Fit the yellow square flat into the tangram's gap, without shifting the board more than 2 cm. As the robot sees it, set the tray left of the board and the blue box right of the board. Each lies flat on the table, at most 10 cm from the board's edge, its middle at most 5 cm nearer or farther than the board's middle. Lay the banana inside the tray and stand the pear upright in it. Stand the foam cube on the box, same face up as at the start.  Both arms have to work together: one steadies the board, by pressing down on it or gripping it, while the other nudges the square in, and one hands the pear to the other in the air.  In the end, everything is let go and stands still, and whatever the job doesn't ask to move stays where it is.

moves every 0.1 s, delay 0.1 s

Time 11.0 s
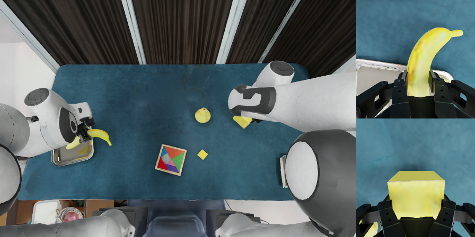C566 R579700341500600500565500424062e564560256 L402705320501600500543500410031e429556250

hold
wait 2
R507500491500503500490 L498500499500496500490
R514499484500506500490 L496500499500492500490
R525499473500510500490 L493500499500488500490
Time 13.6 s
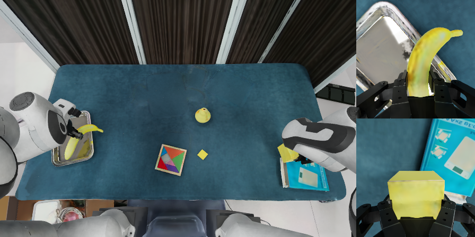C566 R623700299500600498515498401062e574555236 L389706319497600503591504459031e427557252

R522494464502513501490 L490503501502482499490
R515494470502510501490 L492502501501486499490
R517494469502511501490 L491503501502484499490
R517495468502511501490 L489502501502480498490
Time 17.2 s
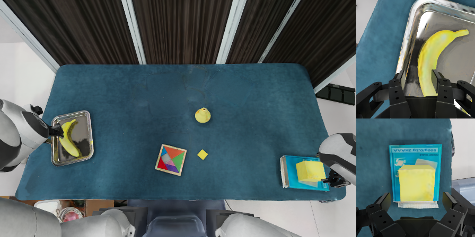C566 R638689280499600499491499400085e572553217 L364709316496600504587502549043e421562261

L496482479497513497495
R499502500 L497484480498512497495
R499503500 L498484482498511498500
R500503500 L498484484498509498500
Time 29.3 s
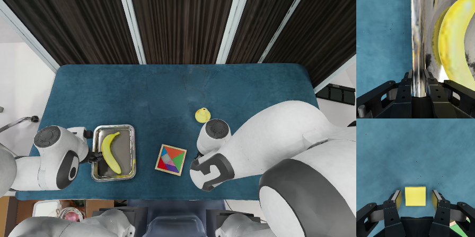C566 R531720300499600500433499426051e553560254 L410713292497600500599503511015e424555237

R500501501500500499460 L537499476500505496490e399536411
R500500500500501499460 L534506477500505495490e413533436
R501500499500501500465 L530512481500505494490e432527464
R500500499500500500469 L521516487499503495490
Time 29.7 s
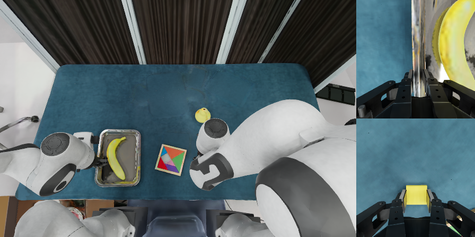C566 R530720301500600500433500426032e553560255 L417713287497600502600503504015e409558225

R500500499500500500469 L509517492498501497490
R500494499500500500469 L496512497
R500489499 L487507502498498503490
R500485499 L480503505499498505490
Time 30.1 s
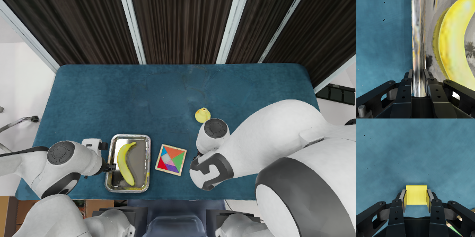C566 R530720301500600500433500426032e553560255 L426717283505600501600495500015e398562224

R500483499 L477502505499497506490
R502480499 L477502505499497506490e498501498
R505479498 L477502505499497506490e498501498
R506479498 L478502505499497505490
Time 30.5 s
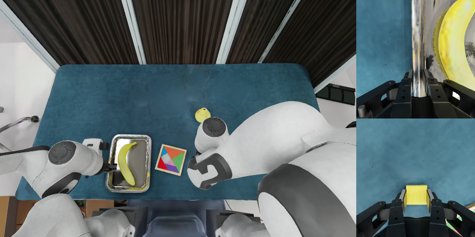C566 R529718301500600500432500427032e553559253 L426717283504600501600496500015e398563225

R507479497 L482501504499498504490
R507482496 L490501502
R507486495 L497500499
R508489494 L502500498
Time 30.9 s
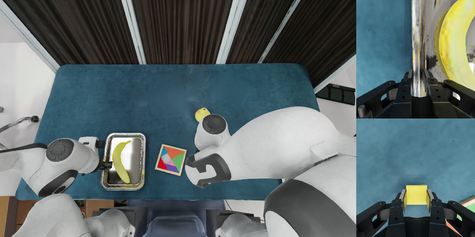C566 R529715302500600500432500427032e553558249 L420717285500600501600500502015e398563225

R508491493 L503500498
R508492493 L503500498
R508492493 L503500498
R507492494 L504500498
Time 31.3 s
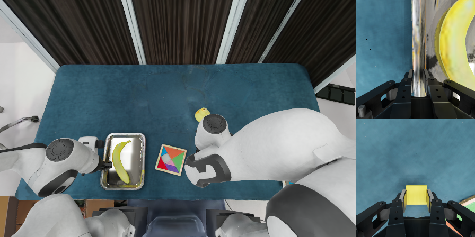C566 R529714302500600500432500427032e553557248 L420717285500600501600500502015e398563225

R505493496 L504500498
R503495498 L504500498
R500497500 L504500498
L504500498
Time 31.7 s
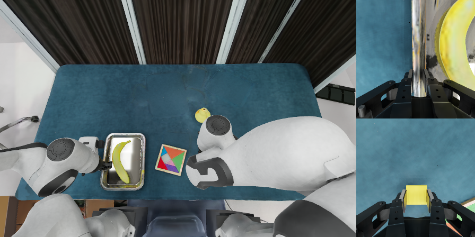C566 R531712301500600501433500426032e554556244 L420717285499600501600501502015e398563225

R498502501 L504500498
R499503501 L504500498
R499503501 L503500499
R499503501 L503500500
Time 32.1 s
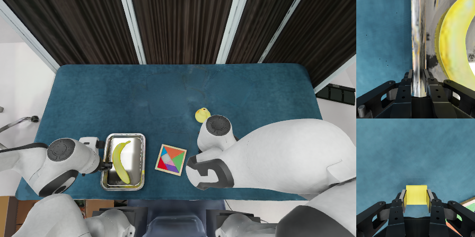C566 R531712300500600501433501426032e554556243 L420717284499600500600501502015e398563225

R499503501 L502499501
R499503501 L501499501
R499503501
R499503501
R499503501 L500499502
R499502502 L500499502
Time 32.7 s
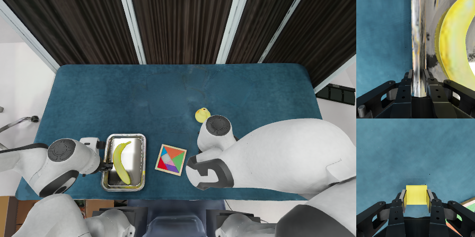C566 R531712300500600500433500426032e554556243 L421717284500600500600500502015e398563225

R498501503 L500499502
R499500503 L500499502
R499500502 L500499502
L500499502
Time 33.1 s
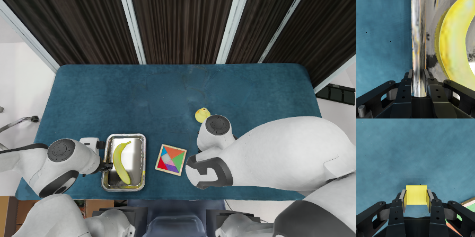C566 R531712301500600500433500426032e554556244 L421717284500600500600500502015e398563225

L500500502
hold
L499501501500500500517
L498501500500500500517
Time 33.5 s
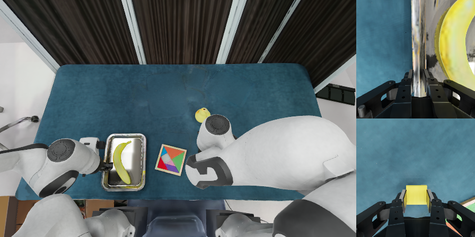C566 R530713301500600500433500426032e554556244 L421717284500600500600500502015e398563225

L498501500500500500517
L498501500500500500509
L498490500
L498480501499500500500
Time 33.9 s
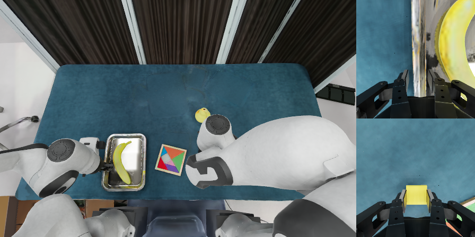C566 R531712301500600500433500426032e554556244 L421717284500600500600500502032e397564223

L499481499500500500500
L507474501498501496500e419617371
L515477505500501492500e425616387
L519480510503501491500e444599414
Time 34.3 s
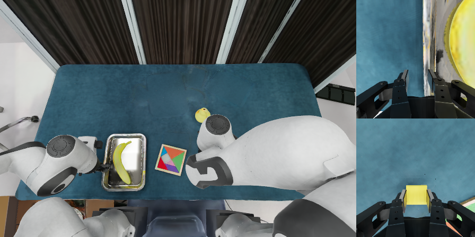C566 R531712301500600500433500426032e554556244 L417714282494600495600506501032e390572208

L518486510505501492500
L513494506504501495500
L507501498
L503504493
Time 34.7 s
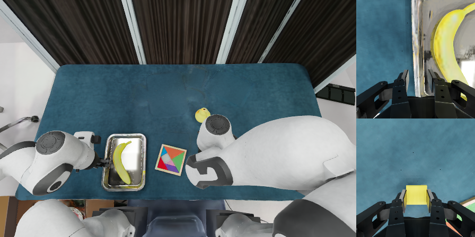C566 R530712301500600500433500426032e554556244 L421708287503600500600497501032e377595188

L501505492498501502500
L501505493e502490507
L500504495e502490507
L500504496
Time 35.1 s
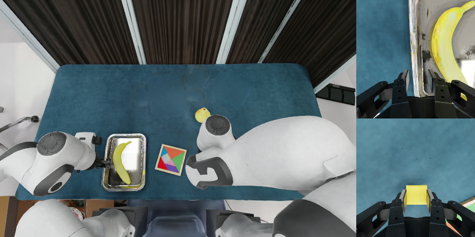C566 R530713301500600500433500426032e554556244 L422709286503600499600497500032e377596187

L499503497
L500503497
L501501499
L501501500
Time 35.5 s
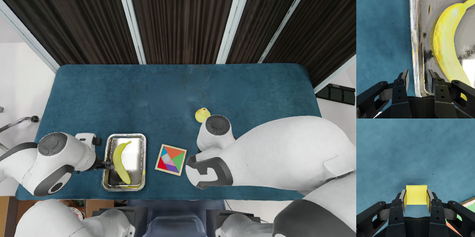C566 R531713301500600500433500426032e554556244 L421709285502600498600498500032e377595188

L502500501
L502500501
L502499501
L502499501e499499503
